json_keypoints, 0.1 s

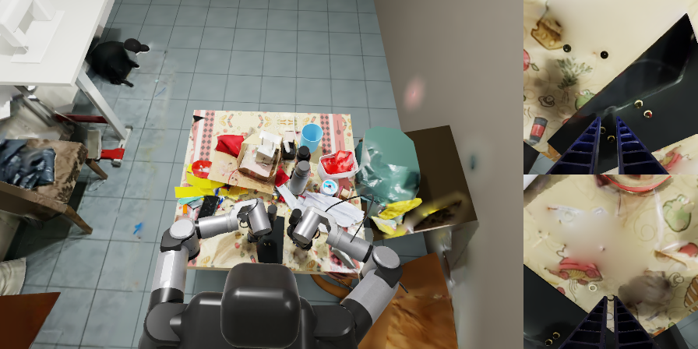R 313 -175 33, 0 0 -100, -71 -70 0, 9. L 343 -17 35, 0 1 -100, 81 -59 -1, 19. Camera 74 -24 1274, 42 1 -91, 3 -100 1
{"right": {"points": [312.9, -175.4, 153.3, 323.1, -165.1, 33.3, 302.3, -185.6, 33.3]}, "left": {"points": [343.1, -17.5, 155.4, 358.3, -28.3, 35.3, 327.1, -5.4, 35.5]}}

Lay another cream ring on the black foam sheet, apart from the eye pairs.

{"right": {"points": [306.0, -155.9, 156.4, 315.4, -147.0, 36.5, 297.6, -164.7, 36.4]}, "left": {"points": [350.0, -6.1, 154.6, 365.0, -17.4, 34.5, 334.1, 6.1, 34.7]}}
